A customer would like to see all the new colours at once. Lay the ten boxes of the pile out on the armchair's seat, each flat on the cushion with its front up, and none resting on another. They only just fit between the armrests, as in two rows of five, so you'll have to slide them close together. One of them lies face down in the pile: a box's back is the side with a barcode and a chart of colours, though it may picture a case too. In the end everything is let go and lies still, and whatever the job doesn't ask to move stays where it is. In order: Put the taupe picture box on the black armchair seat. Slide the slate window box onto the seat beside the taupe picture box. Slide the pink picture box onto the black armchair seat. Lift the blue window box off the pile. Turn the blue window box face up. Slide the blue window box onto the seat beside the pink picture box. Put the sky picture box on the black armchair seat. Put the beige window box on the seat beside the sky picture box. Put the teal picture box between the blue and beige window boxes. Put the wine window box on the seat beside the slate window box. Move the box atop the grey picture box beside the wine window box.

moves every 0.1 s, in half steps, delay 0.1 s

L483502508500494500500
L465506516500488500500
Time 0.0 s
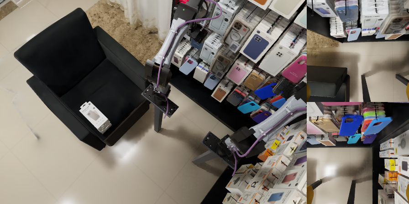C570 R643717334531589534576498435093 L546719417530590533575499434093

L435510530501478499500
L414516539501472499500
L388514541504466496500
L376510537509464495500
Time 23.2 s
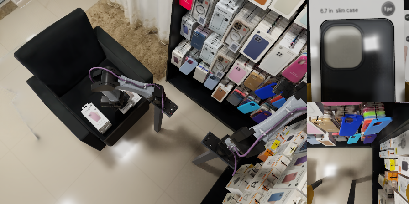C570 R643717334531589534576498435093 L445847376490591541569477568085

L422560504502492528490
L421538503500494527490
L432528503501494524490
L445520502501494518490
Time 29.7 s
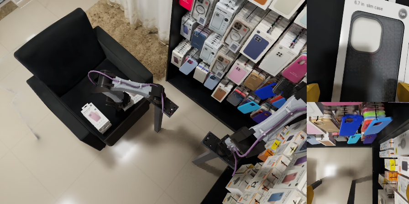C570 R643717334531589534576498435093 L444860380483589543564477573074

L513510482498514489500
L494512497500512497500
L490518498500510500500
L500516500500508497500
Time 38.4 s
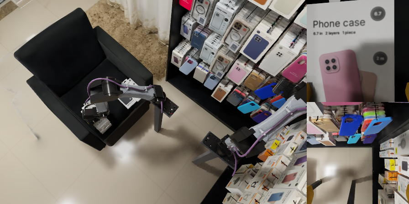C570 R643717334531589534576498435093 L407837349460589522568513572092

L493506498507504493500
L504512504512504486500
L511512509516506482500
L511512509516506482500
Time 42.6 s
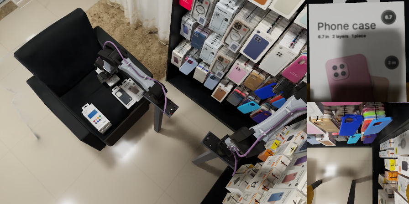C570 R643717334531589534576498435093 L417856431474590535575496566087

L473534517501484510490
L470522503501484510490
L467516503500486511490
L466500507501488513490
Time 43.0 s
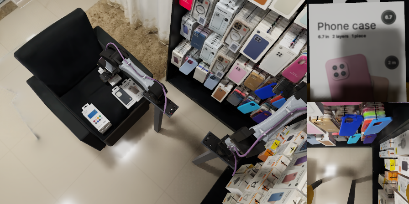C570 R643717334531589534576498435093 L418864435475591534573495568087

L469496505501488513490
L475494499501490510490
L475494499501490510490
L475494499500490511490
L475494499500490511490
L477494499501490510490
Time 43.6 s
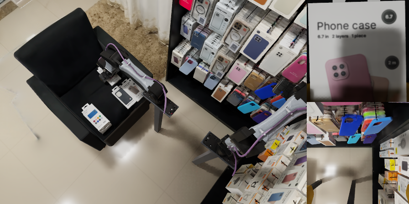C570 R643717334531589534576498435093 L417865435473590533572496569087

L479492501503492509490
L484492504501496507490
L488490505
L491490508
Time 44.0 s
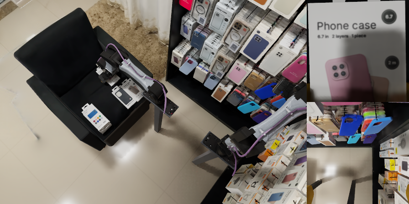C570 R643717334531589534576498435093 L415865434469590531570499572087

L493492507
L496492507
L496494507
L497494506
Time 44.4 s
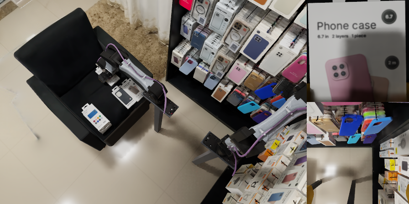C570 R643717334531589534576498435093 L414865434468589531569500572087

L497494503
L498496504
L498496504
L498496504
L497496503
L497496503
L496496501
L497496500
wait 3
L499498501500500500514
L499498501500500500506
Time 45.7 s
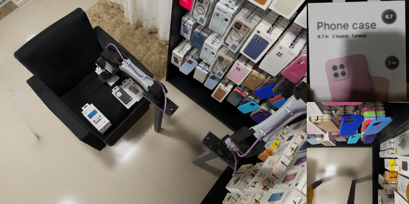C570 R643717334531589534576498435093 L414865435468589532569500572087

L491482508503500503505
L481468515505500506500
L462438530510500510500
L445408543514500517500
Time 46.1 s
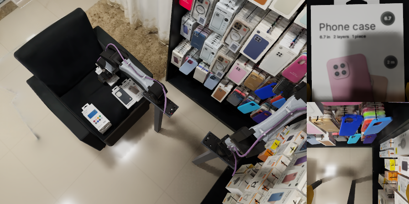C570 R643717334531589534576498435093 L414864435468589532569500572092

L418376535516496520500
L400360516518492525500
L428382458508494517500
L463414398494496508500
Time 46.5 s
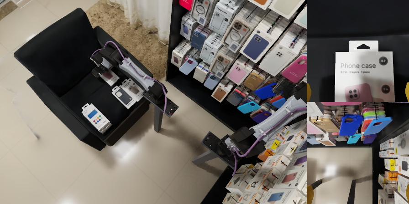C570 R643717334531589534576498435093 L403849440458583538568501573092

L503448360483500499500
L521466352480504496500
L525464362480510496500
L520454369483512499500
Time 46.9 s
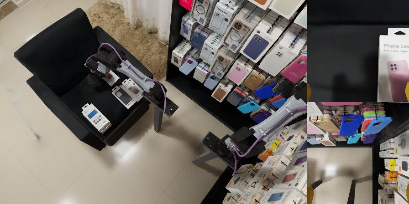C570 R643717334531589534576498435093 L401841418457585529565507576092

L517448372484512501500
L519452370486512500500
L524466368490512498500
L530480365492512497500
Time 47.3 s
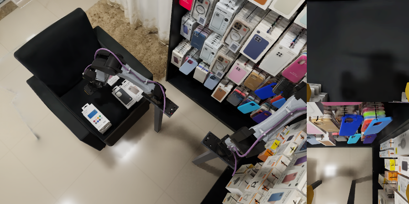C570 R643717334531589534576498435093 L401833396456587522565514575092

L537488364496512496500
L534490367499514499500
L530486374503514500500
L525482378504516502500
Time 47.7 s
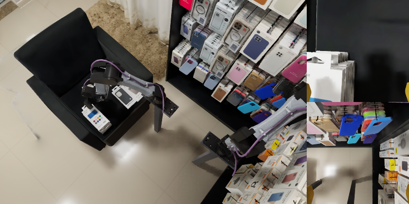C570 R643717334531589534576498435093 L405833370458589518564515575092

L521494399504516502500
L523510419504516499500
L523528463504518496500
L519540491506516495500
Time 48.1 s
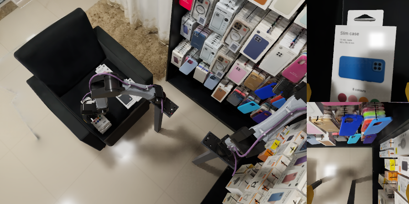C570 R643717334531589534576498435093 L404831349454587516563519575092

L521542513507514490500
L529540519509510489500
L526528519509508489500
L522522518509508492500
